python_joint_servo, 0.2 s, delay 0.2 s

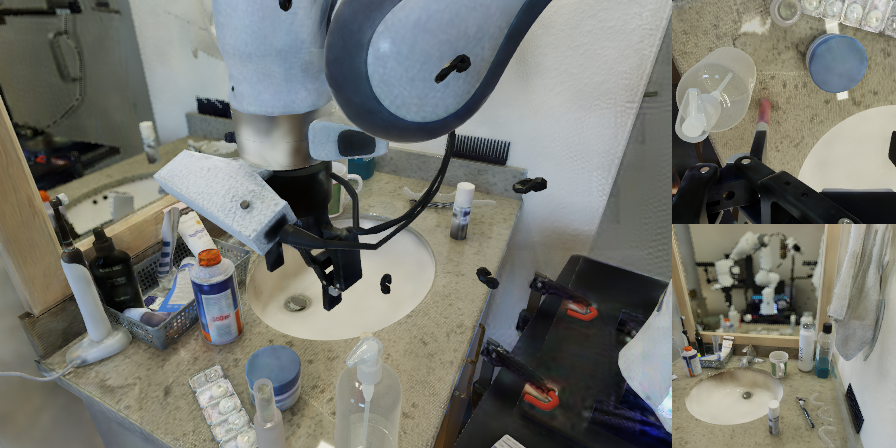R joints -37 -5 78 -139 0 136 133, 372 302 196, 4 -8 -100, 100 -6 5, 88. Camera 97 570 502, 55 -66 -51, -77 -64 -1
arm.servo_j([-0.641, -0.094, 1.360, -2.419, -0.006, 2.375, 2.325])
arm.gripper.move(0.088)

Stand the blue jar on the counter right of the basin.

arm.servo_j([-0.338, 0.433, 0.983, -2.278, -0.591, 2.435, 2.678])
